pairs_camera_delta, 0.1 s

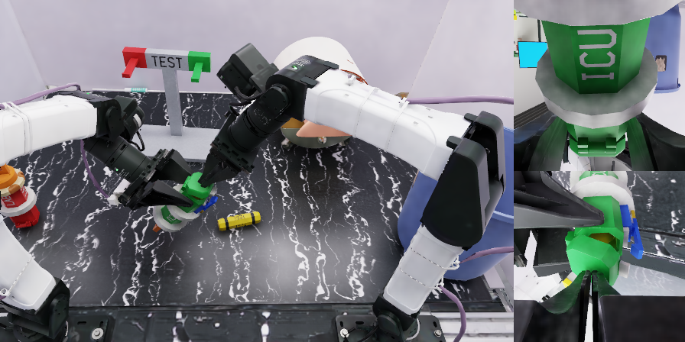R -87 8 658, -57 47 67, 77 60 24, 0. L -126 40 691, 73 61 31, 26 -67 69, 46. Camera 708, 6 -69 -72

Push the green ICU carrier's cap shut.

R: position x=+3 y=+9 z=+9 rotation rx=+2.4 ry=-1.5 rz=+0.2 | L: rotation rx=+0.0 ry=-0.1 rz=-0.1 grip=-11
